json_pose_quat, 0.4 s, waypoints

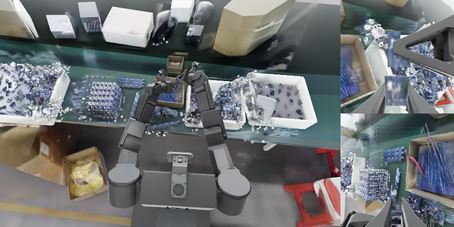R 667 8 277, 41 69 -59, 6 -67 -74, 12. L 620 32 262, 54 -69 -48, -40 -71 58, 25. Camera -105 33 1291, 46 1 -89, 6 -100 1
{"right": {"position": [0.667, 0.008, 0.277], "rotation": [0.404, -0.889, 0.060, -0.206], "gripper": 0.012}, "left": {"position": [0.620, 0.032, 0.262], "rotation": [0.370, 0.857, -0.081, 0.349], "gripper": 0.025}}

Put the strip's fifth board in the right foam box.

{"right": {"position": [0.661, -0.057, 0.284], "rotation": [0.353, -0.907, 0.071, -0.217], "gripper": 0.000}, "left": {"position": [0.603, 0.057, 0.242], "rotation": [0.320, 0.895, -0.073, 0.302], "gripper": 0.000}}
